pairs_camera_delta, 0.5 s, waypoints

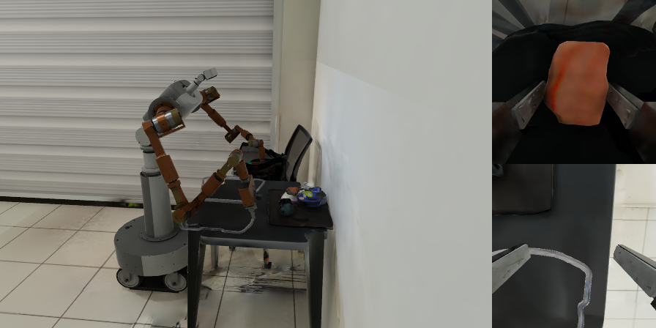R 39 216 1480, 27 91 31, -11 35 -93, 84. L 130 132 2253, 9 99 9, -99 10 -8, 57. Camera 809, 0 -94 -34

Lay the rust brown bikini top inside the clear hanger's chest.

R: position x=+0 y=+0 z=+0 rotation rx=+0.0 ry=-0.1 rz=+0.0 | L: position x=+0 y=-11 z=-1 rotation rx=-0.1 ry=+0.1 rz=+0.0 grip=-7
